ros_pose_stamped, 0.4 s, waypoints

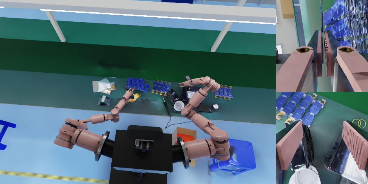R 551 -313 237, 46 20 -87, 41 -91 1, 48. L 541 97 119, 87 -38 -33, -30 13 -94, 3. Camera -184 21 1362, 49 3 -87, 7 -100 1
right_pose: {position: {x: 0.5508, y: -0.3129, z: 0.2373}, orientation: {x: -0.945, y: -0.202, z: -0.252, w: 0.051}}
right_gripper: {position: 0.0478}
left_pose: {position: {x: 0.5414, y: 0.0970, z: 0.1188}, orientation: {x: -0.447, y: 0.682, z: -0.483, w: 0.318}}
left_gripper: {position: 0.0033}

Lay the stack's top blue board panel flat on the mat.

right_gripper: {position: 0.0486}
left_pose: {position: {x: 0.5100, y: 0.0541, z: 0.1216}, orientation: {x: -0.245, y: 0.802, z: -0.521, w: 0.161}}
left_gripper: {position: 0.0000}
